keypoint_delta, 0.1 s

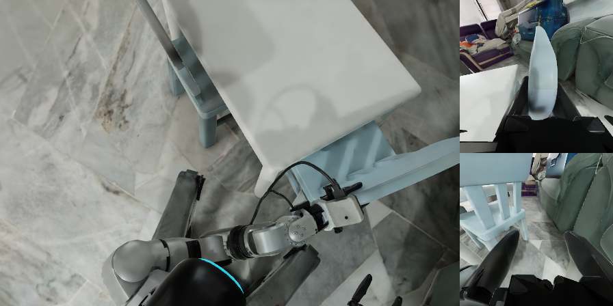R 365 884 -63, 59 17 79, 80 0 -60, 69. L 265 697 132, 87 21 44, 39 22 -89, 25. Camera 1304, 0 95 30, 100 0 0

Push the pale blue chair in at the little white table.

R500500500496500503503500498 L494500533484495538501505493
